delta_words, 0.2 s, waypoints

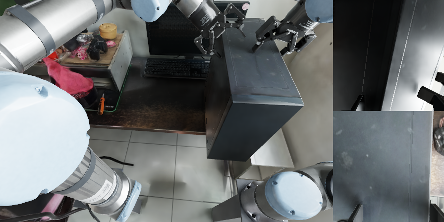R 302 346 458, -30 95 13, 95 31 -6, 88. L 198 330 478, 72 64 -25, 68 -72 12, 88. Camera 748, -3 82 58, 100 4 0

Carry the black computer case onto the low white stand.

R left 3 tipaway 0 L right 3 near 1 tipaway 0
